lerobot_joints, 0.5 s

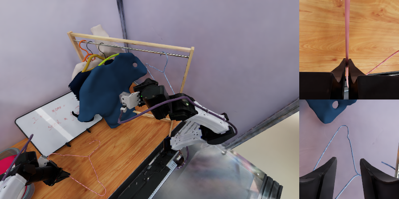R joints 42 51 83 -52 58 -67, 225 -325 457, 94 -30 -18, 15 -14 98, 40. L joints -9 101 73 -54 14 -27, 305 202 89, 9 -25 -96, 28 -92 27, 3. Camera -69 -51 834, 45 -44 -77, -70 -71 0
{"right_j1.pos": 42.0, "right_j2.pos": 50.9, "right_j3.pos": 83.0, "right_j4.pos": -52.5, "right_j5.pos": 58.0, "right_j6.pos": -67.2, "right_grip.pos": 45, "left_j1.pos": -8.7, "left_j2.pos": 101.3, "left_j3.pos": 73.2, "left_j4.pos": -54.4, "left_j5.pos": 13.7, "left_j6.pos": -26.6, "left_grip.pos": 4}

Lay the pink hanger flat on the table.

{"right_j1.pos": 41.1, "right_j2.pos": 50.8, "right_j3.pos": 84.5, "right_j4.pos": -55.5, "right_j5.pos": 63.0, "right_j6.pos": -70.9, "right_grip.pos": 46, "left_j1.pos": -3.6, "left_j2.pos": 115.2, "left_j3.pos": 74.1, "left_j4.pos": -47.0, "left_j5.pos": 19.5, "left_j6.pos": -21.0, "left_grip.pos": 0}
